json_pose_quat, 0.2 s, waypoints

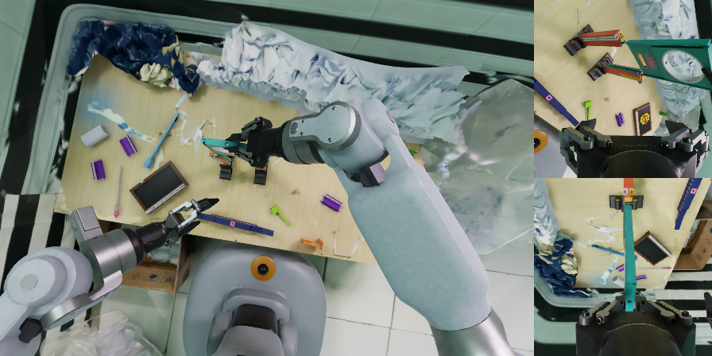R 566 119 419, 0 71 -70, -100 -1 0, 14. L 417 145 374, 38 -53 -76, 60 -48 64, 102. Camera 473 15 987, 6 2 -100, 15 -99 -1
{"right": {"position": [0.566, 0.119, 0.419], "rotation": [0.273, -0.655, 0.650, 0.272], "gripper": 0.014}, "left": {"position": [0.417, 0.145, 0.374], "rotation": [0.343, 0.856, 0.380, 0.069], "gripper": 0.102}}

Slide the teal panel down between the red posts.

{"right": {"position": [0.566, 0.119, 0.416], "gripper": 0.000}, "left": {"position": [0.417, 0.145, 0.375]}}
